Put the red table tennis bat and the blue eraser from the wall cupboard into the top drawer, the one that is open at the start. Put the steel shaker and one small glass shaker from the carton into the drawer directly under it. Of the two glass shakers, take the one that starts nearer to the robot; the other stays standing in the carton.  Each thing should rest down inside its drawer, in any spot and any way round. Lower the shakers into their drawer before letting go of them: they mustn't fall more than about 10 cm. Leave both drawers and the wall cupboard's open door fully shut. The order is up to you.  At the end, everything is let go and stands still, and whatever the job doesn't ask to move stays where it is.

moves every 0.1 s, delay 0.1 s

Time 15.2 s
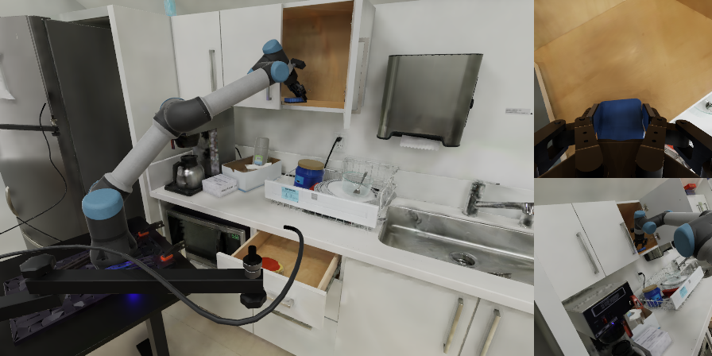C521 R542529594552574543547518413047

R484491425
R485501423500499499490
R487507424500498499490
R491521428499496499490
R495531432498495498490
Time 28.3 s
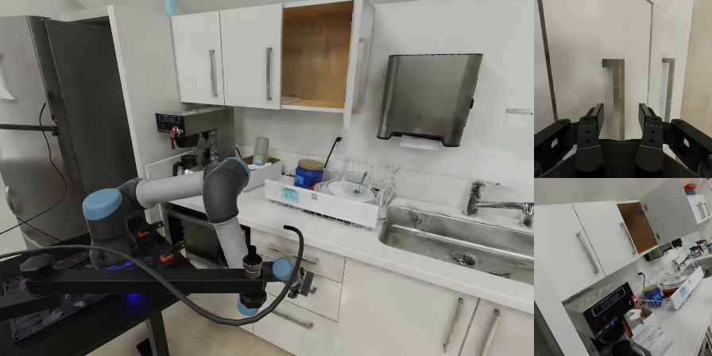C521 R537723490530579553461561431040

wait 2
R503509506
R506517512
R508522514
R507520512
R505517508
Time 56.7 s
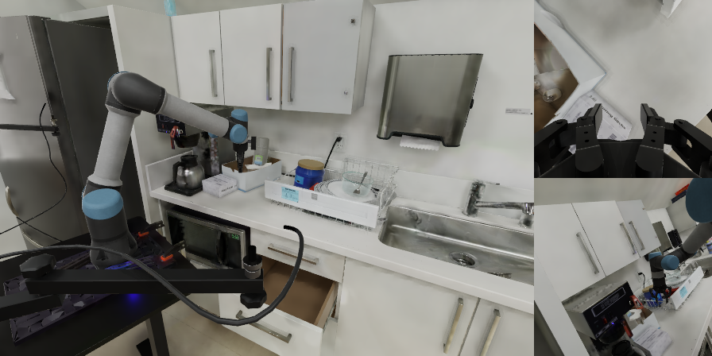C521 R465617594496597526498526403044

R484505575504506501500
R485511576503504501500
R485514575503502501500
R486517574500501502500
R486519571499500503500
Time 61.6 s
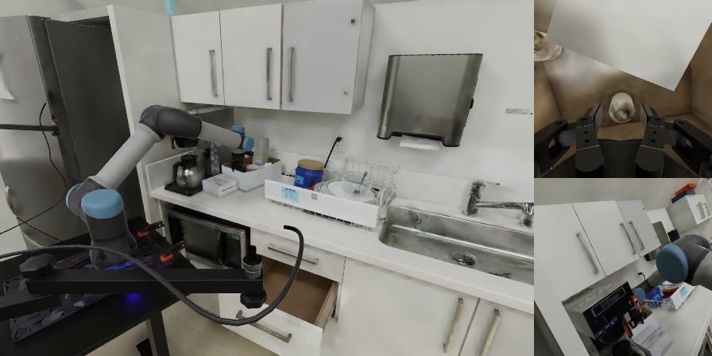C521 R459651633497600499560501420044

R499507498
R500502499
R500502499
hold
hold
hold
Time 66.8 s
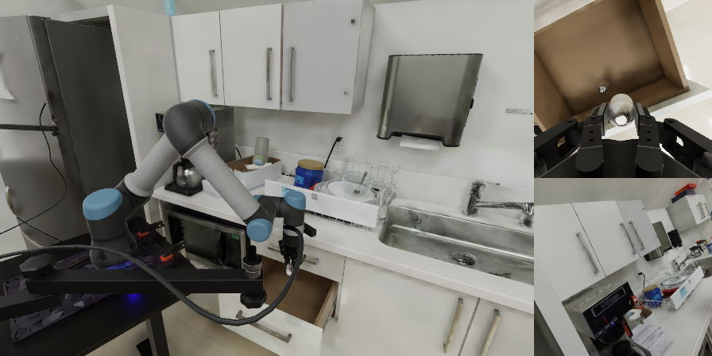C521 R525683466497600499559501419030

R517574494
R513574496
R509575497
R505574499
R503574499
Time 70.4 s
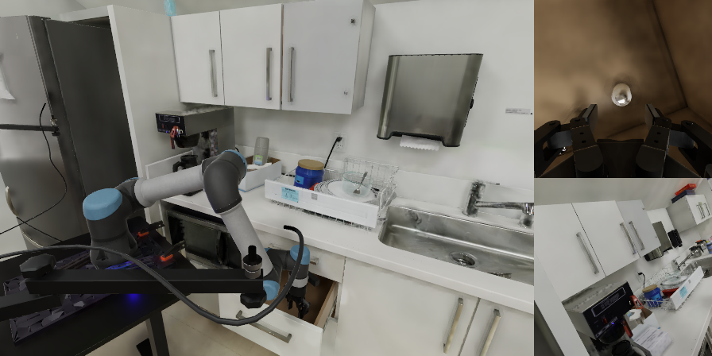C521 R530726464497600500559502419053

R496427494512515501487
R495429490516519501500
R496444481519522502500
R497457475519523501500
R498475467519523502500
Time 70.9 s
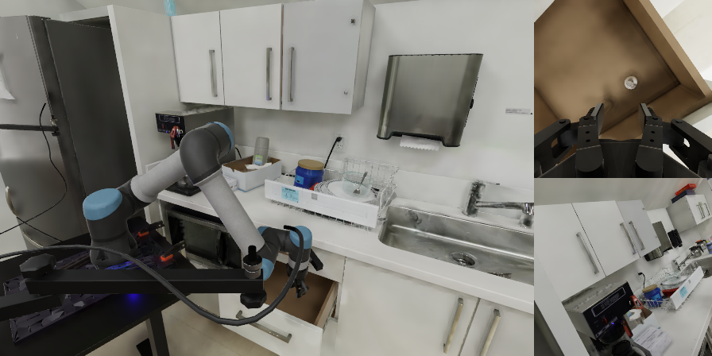C521 R528697458500597525533523409040

R497483464520523501500
R498493459520523502500
R498497457520523502500
R499500456519523502500
R499501456520523502500
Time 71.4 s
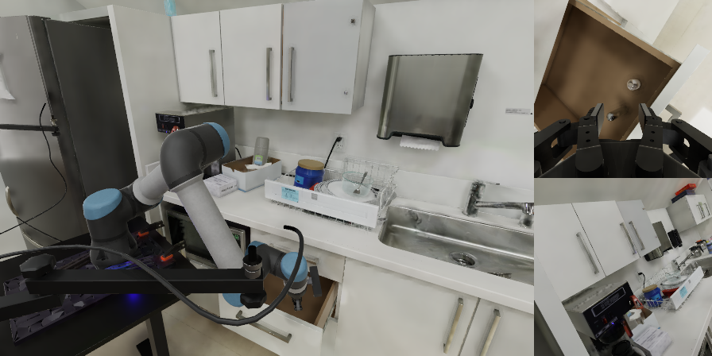C521 R527692439514585551500552414040

R499503456520524502500
R498504456520523502500
R499519458519522502500
R499533460518521502500
R499557475512514501500
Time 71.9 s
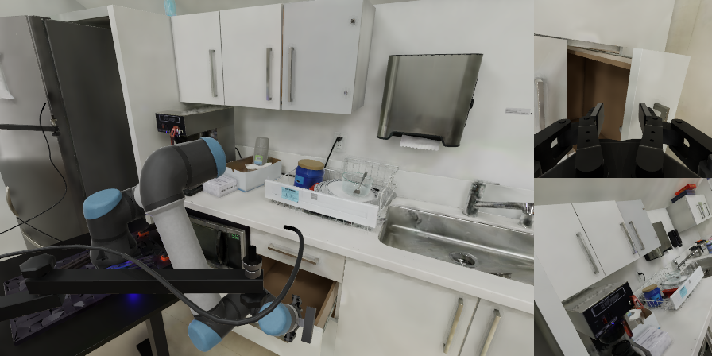C521 R526697419534567566472574439040

R499570488506507501500
R502570505
R505559511
R508535519
R510519521
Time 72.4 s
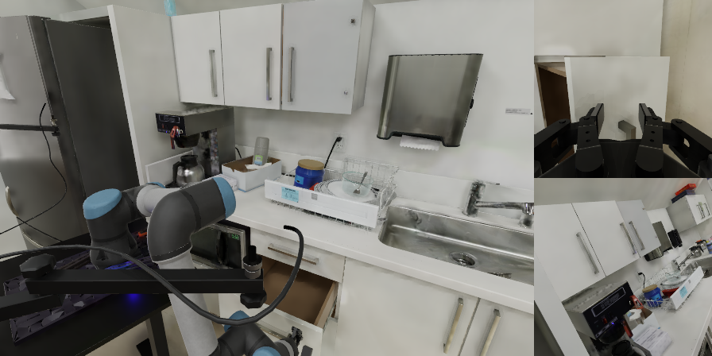C521 R528723419538564567469577444040

R508506519
R506504514
R504503510
R504503510
R506504514
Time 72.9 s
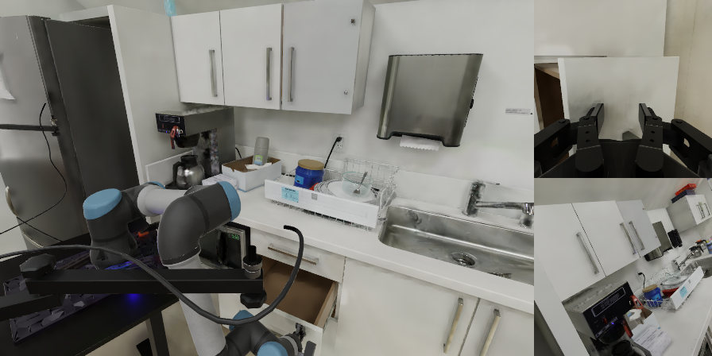C521 R531724425538564567469577445040

R507504519
R511504525
R512505529
R516505535
R517504538
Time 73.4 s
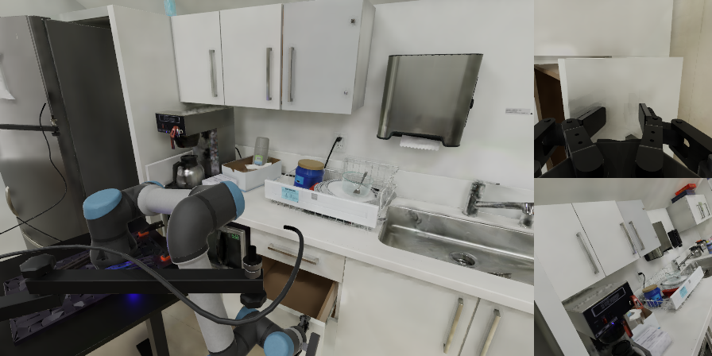C521 R537724435538564567468577444040

R518504541
R518505540
R518505540
R518505540
R517505540
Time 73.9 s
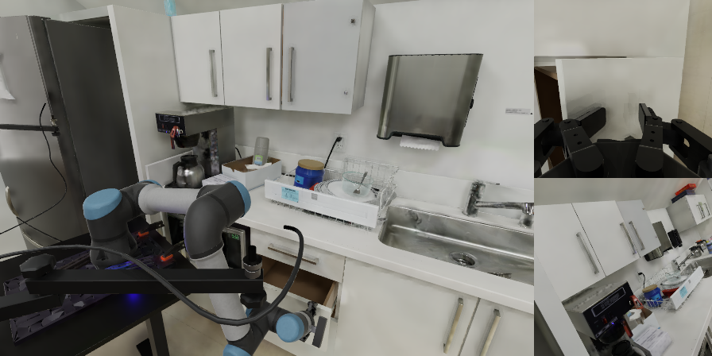C521 R547725452538564567469577445040

R517506540
R517506540
R517506540
R517506540
R517506540
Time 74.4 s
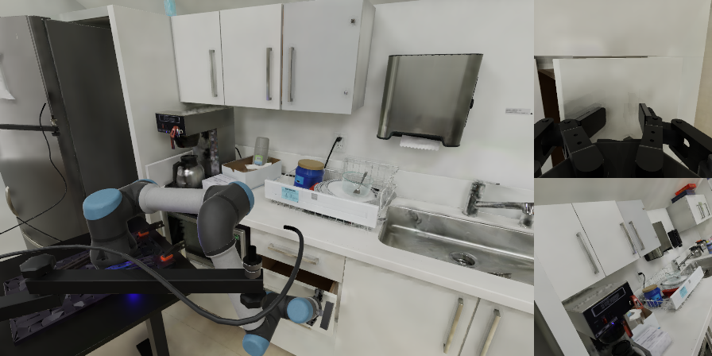C521 R556725469538564567469577445040

R515506536
R513506531
R509503523
R506501519
R503499513
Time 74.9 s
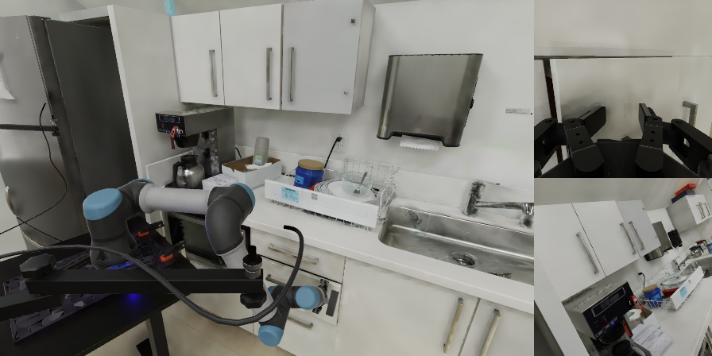C521 R563725481538564567469577445040

R502499510
R501499507
R502498506
R503497506
R503496506
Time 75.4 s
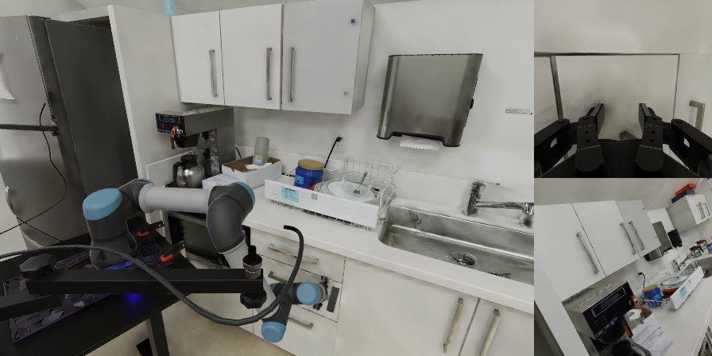C521 R564725484538564567468577445040

R502497504
R502498503
R501499502
R501499502
hold
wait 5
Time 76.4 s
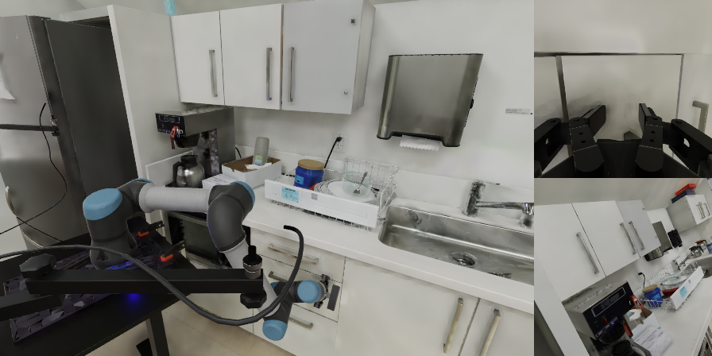C521 R565724485538564567468577445040

hold
R495500490
R490500480
R479497468500500500540
R472494464500500500540
R464490460499500500540
R462489460499500500531
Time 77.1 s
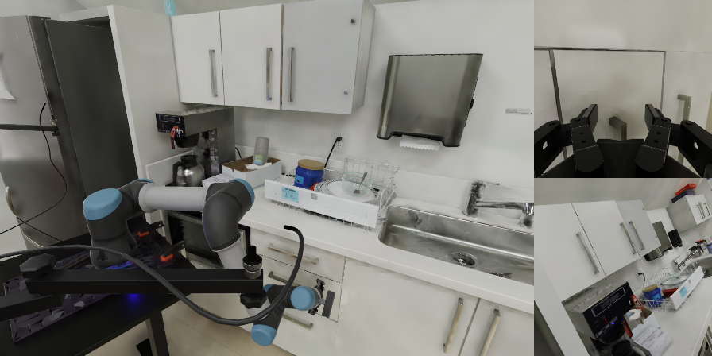C521 R555722473538564567468577445066

R466489465500500500519
R472491470500500500507
R484495483
R492499491
R499501498
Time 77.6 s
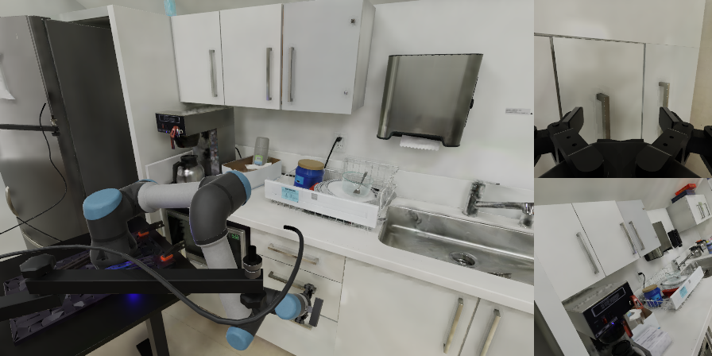C521 R544718463538564567469577445085

R499501498
R498501498
R498502498
hold
hold
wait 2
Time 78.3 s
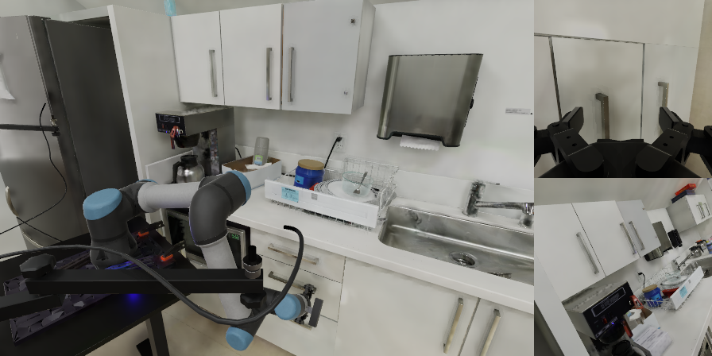C521 R544719463538564567468577444085

hold
hold
hold
hold
hold
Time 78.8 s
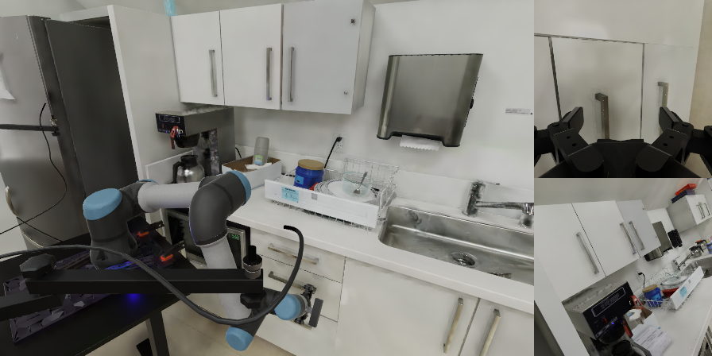C521 R544719463538564567468577444085

hold
hold
hold
hold
hold
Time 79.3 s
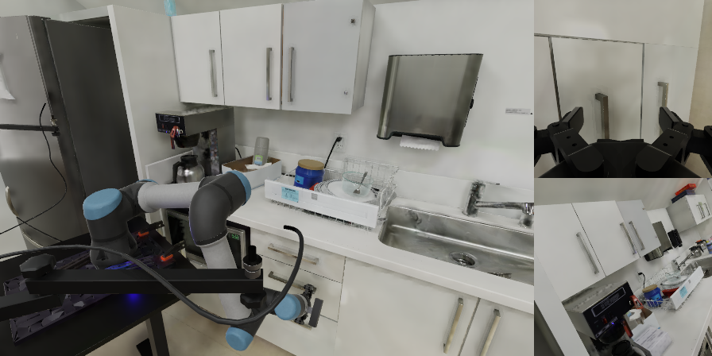C521 R544719463538564567468577444085

done
